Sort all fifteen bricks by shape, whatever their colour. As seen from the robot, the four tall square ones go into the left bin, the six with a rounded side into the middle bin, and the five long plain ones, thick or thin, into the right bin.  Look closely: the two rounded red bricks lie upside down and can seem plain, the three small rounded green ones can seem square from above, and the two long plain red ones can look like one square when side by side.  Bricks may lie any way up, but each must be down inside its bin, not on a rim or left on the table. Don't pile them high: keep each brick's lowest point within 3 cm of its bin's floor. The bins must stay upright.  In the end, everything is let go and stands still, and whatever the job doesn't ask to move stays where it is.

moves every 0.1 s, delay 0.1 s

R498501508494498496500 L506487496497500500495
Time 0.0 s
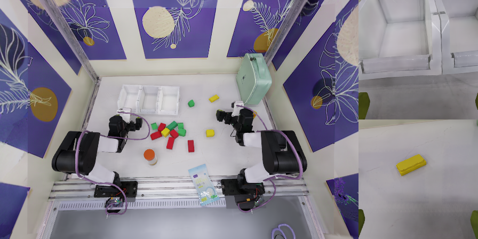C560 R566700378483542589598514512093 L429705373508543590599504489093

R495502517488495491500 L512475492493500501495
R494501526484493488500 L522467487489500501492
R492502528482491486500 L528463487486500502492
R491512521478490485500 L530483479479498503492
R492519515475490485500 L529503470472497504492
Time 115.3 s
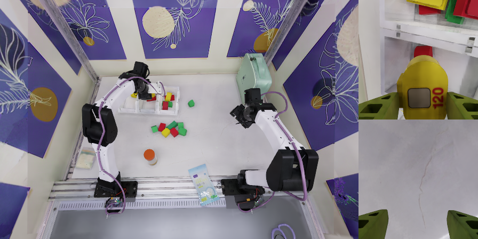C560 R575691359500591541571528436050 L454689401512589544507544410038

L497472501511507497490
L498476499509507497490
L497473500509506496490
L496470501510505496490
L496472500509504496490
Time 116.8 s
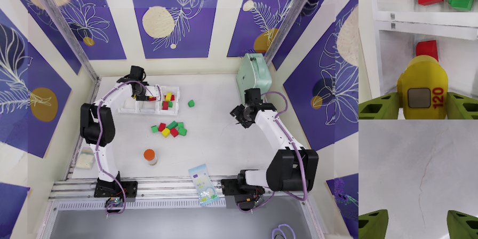C560 R575691359500591541571528436050 L451693403515586549501549413038

L500482498504501498490
L501493499
hold
L500504500
L500503500
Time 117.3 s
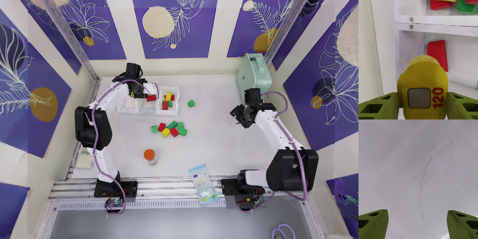C560 R575691359500591541571528436050 L451686402518583552500553415038

L500502501
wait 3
L503504514500501500490
L506506528
L507519533
L506536527
L503552512495502501490
L502554508497502501490
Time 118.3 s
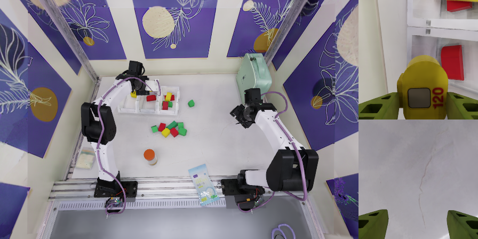C560 R575691359500591541571528436050 L453690410518582554500555416038

L502545505
L501538503
L502526505
L501519504
L501518502
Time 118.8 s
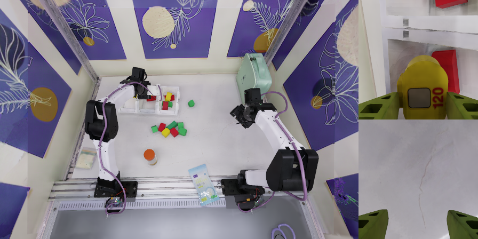C560 R575691359500591541571528436050 L453699411519582554499555416038

L501520500497501500490
L501520499496501500514
L500521499496500501513
L500518498496500501509
L500512499
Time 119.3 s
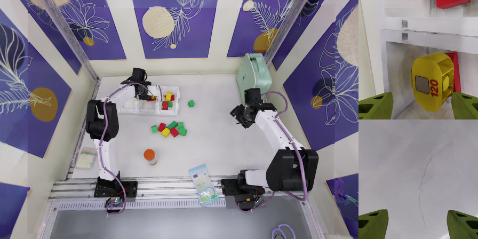C560 R575691359500591541571528436050 L453701412519582553499555416050

L500505499
hold
L500486500
L500473499
L500459500
L500448500
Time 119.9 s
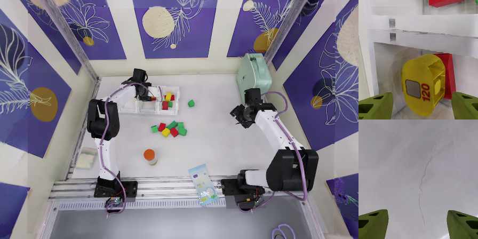C560 R575691359500591541571528436050 L453702411518584551499553415050

L503444498
L506446493499499499500
L518456488497496497500
L528467485496494495500
L539480481495492494500
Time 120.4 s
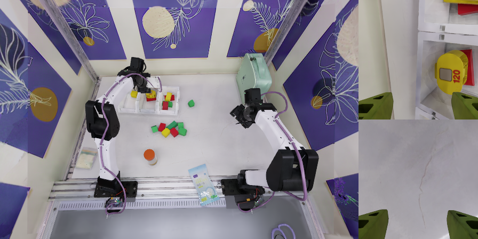C560 R575691359500591541571528436050 L455687414519582553500554416050

L544489481495491493500
L541493485495488493500
L536493489496486493500
L535495492496485494500
L535498492495485494500
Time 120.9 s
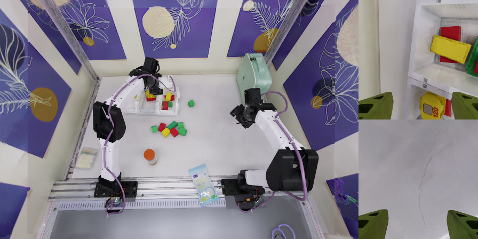C560 R575691359500591541571528436050 L474685408525583550510549413050

L536500491495485494500
L536500490495485494500
L536500490496485494500
L536499491496485494500
L535502491496486495500
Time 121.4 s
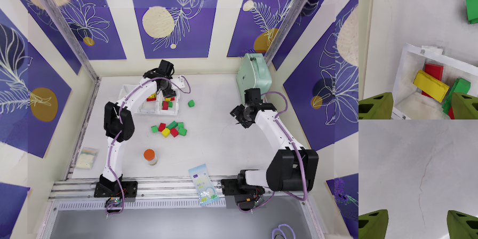C560 R575691359500591541571528436050 L491687405527584547523542412050

L534505492496486495500
L531511492496486495500
L530516492496486496500
L527516493497487496500
L524512496499488496500
